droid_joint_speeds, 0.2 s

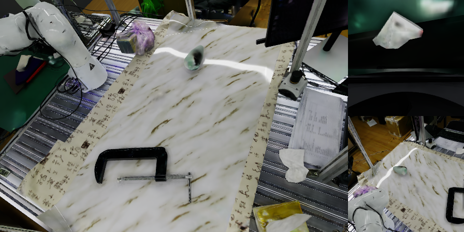R joints 63 -75 117 -128 75 137 92, 166 472 -16, 39 -5 -92, 13 99 0, 56. Camera -424 -864 772, 40 39 -83, 44 -88 -20

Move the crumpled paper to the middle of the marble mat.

[0.06, 0.09, -0.11, -0.08, -0.06, -0.02, -0.10, 0.29]
